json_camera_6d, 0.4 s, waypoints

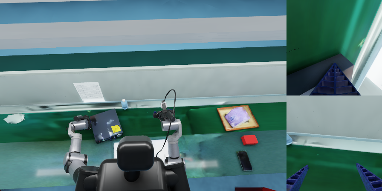R 147 118 1383, -15 -32 94, 98 -17 9, 103. L -467 227 1524, -5 5 100, -29 -96 4, 0. Camera 1429, 0 -56 -83
{"right": {"position": [0.147, 0.118, 1.383], "rotation": [-0.128, -0.934, -0.334, 0.981, -0.169, 0.095], "gripper": 0.103}, "left": {"position": [-0.467, 0.227, 1.524], "rotation": [-0.957, 0.283, -0.060, -0.285, -0.958, 0.037], "gripper": 0.000}}

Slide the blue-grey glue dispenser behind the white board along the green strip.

{"right": {"position": [0.147, 0.118, 1.383], "rotation": [-0.128, -0.934, -0.334, 0.981, -0.169, 0.095], "gripper": 0.103}, "left": {"position": [-0.440, 0.204, 1.522], "rotation": [-0.975, 0.222, -0.003, -0.222, -0.975, -0.002], "gripper": 0.000}}
